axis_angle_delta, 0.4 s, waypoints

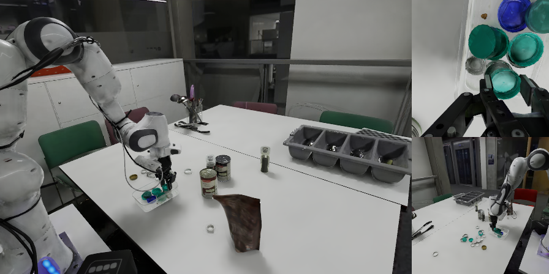R 474 37 37, -1 0 -100, -9 100 0, 39. Camera 29 -668 628, 65 64 -41, 68 -73 -6

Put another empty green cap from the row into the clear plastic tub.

position: 0.0 0.0 -0.1; gripper: 5.3
